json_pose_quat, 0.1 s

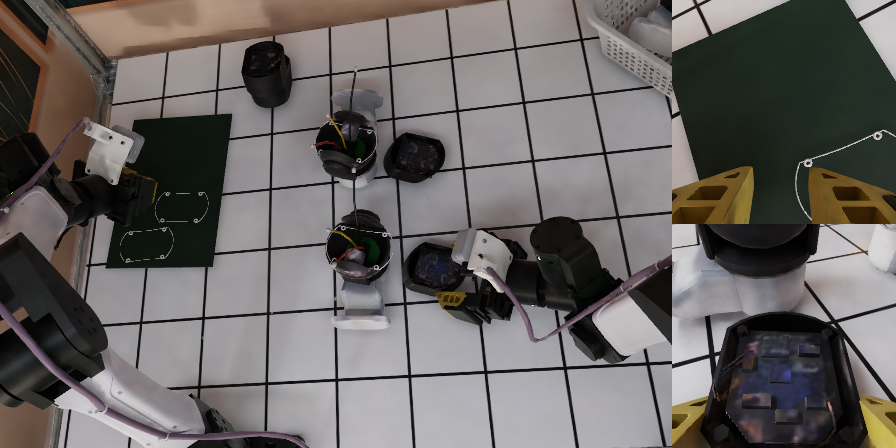R 261 18 22, 23 89 -39, 97 -24 1, 60. L 386 490 66, 61 -15 -78, -37 -92 -11, 25. Camera -10 -20 877, 36 22 -91, 8 -98 -20
{"right": {"position": [0.261, 0.018, 0.022], "rotation": [0.336, -0.656, -0.515, -0.437], "gripper": 0.060}, "left": {"position": [0.386, 0.490, 0.066], "rotation": [0.011, 0.923, -0.195, 0.331], "gripper": 0.025}}

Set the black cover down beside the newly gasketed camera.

{"right": {"position": [0.260, 0.018, 0.021], "rotation": [0.338, -0.659, -0.513, -0.434], "gripper": 0.084}, "left": {"position": [0.385, 0.489, 0.059], "rotation": [0.018, 0.926, -0.189, 0.327]}}
